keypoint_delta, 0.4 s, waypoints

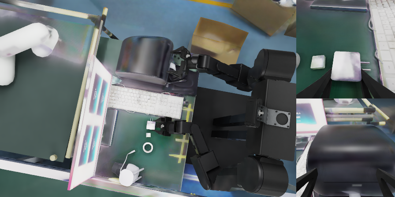R 119 1057 343, -91 38 17, 19 2 98, 99. L 42 1240 34, -82 57 6, 8 0 100, 45. Camera 1260, 1 99 15, 100 -1 0

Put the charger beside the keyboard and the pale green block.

L498502501499503454507503544
